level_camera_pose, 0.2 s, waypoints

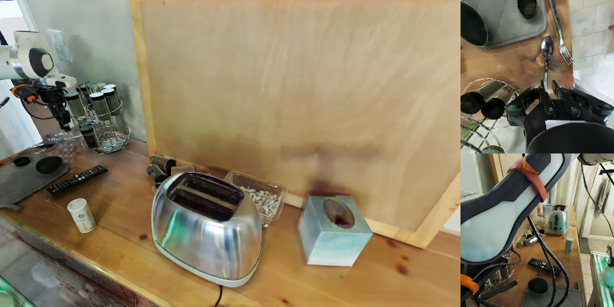R -652 472 815, 0 100 -1, -80 1 60, 25. Camera 536, 3 57 82, 100 -5 0
R337618454500600499420501560025

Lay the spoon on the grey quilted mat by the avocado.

R337619455500600499420501560026
